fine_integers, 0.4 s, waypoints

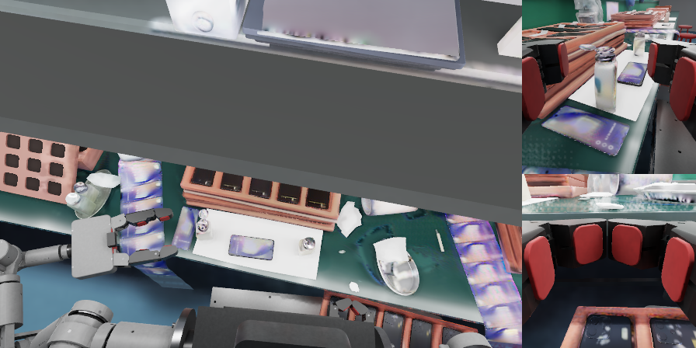R 171 -276 -24, 99 -10 -9, -10 -99 -2, 1. L 306 353 146, 32 -94 -13, -95 -31 -6, 106. Camera 79 54 1171, 41 2 -91, 9 -100 2
17073,-27556,-2428,22731,-1435,20876,142,30615,35299,14637,15345,-11743,14008,10600

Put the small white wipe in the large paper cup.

17430,-27639,-2515,22672,-1451,20907,0,30588,35353,14231,15335,-11723,13979,10561
